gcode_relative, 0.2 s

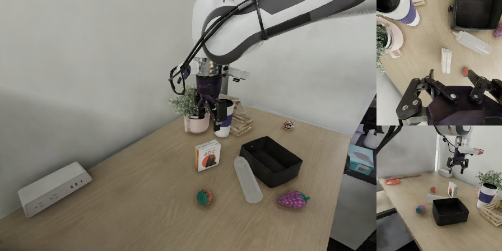R 758 96 184, -2 1 -100, -92 39 2, 88. Camera 476 525 501, 56 -64 -53, -77 -64 -4

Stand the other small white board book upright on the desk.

G91 G1 X0.0 Y0.0 Z0.0 A0.0 B0.0 C0.0 S87.9
